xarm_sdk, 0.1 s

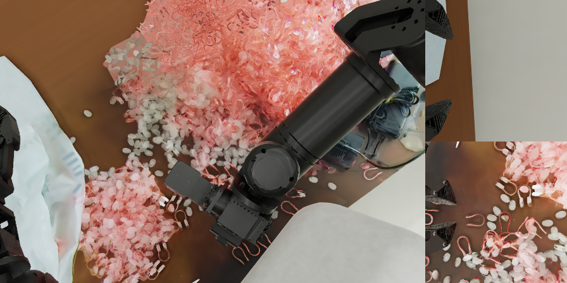R 211 -46 32, 0 0 -100, 36 -93 0, 27. L 590 218 268, 94 -16 -29, -16 -99 2, 92. Camera 186 20 1069, 17 -12 -98, -57 -82 0
right.set_servo_cartesian([210.8, -45.5, 32.4, 180.0, 0.1, 21.1])
right.set_gripper_position(247)
left.set_servo_cartesian([590.0, 217.6, 268.4, 175.8, -73.2, -5.3])
left.set_gripper_position(850)

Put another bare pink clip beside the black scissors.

right.set_servo_cartesian([221.4, -48.0, 30.1, 179.9, 0.0, 22.7])
right.set_gripper_position(253)
